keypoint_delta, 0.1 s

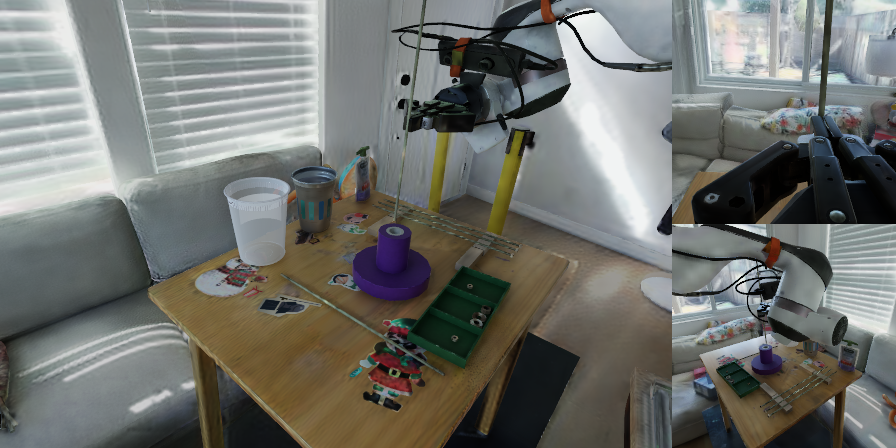R 115 147 583, -68 0 -73, -73 -4 68, 4. Camera 424, 1 48 88, 100 -2 0

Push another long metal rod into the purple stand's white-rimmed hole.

R499506498493498506500500501
